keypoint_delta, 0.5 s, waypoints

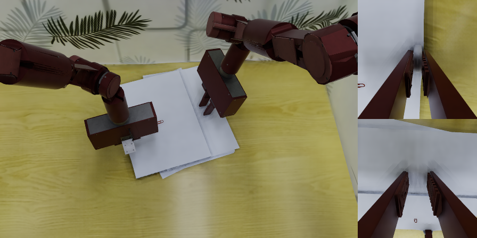R 78 874 488, -26 96 -10, 36 0 -93, 22. L -134 865 366, 0 100 0, -95 0 -31, 8. Camera 893, 0 89 46, 100 0 0

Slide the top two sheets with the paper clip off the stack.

R500500500502500496498500504 L396500463508500504493500496
